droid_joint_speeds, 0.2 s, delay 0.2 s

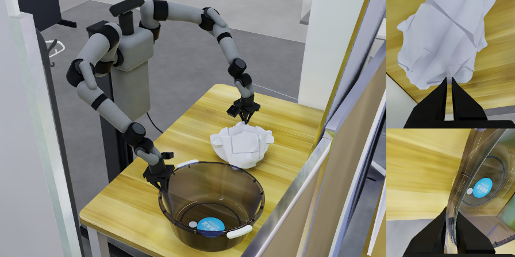R joints -65 67 -81 -83 -8 -9 -43, 440 -370 130, 21 7 -97, 93 28 22, 14. L joints -76 37 -84 -82 7 23 -61, 487 163 153, 1 -1 -100, -98 20 -1, 9. Camera 1215 -1346 1250, -46 69 -56, 83 55 0

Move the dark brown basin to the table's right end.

[-0.01, 0.00, 0.00, 0.01, -0.01, -0.02, -0.02, 0.25, 0.00, -0.01, 0.01, 0.02, 0.02, 0.01, -0.01, 0.35]
